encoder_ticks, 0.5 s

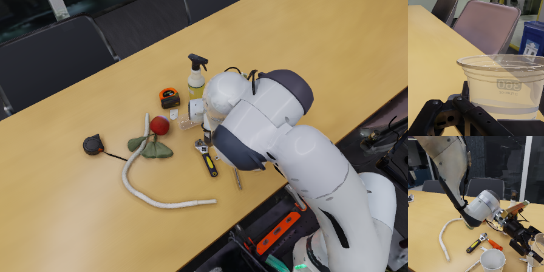R joints 30 45 -32 -115 -46 104 -35, 444 -234 132, -41 -89 -20, -91 41 3, 75. Camera 36 390 1057, 44 -30 -85, -57 -82 0
2390,2561,1688,743,1523,3233,1646,75

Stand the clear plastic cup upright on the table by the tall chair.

2192,2674,1646,891,1628,3184,1584,75
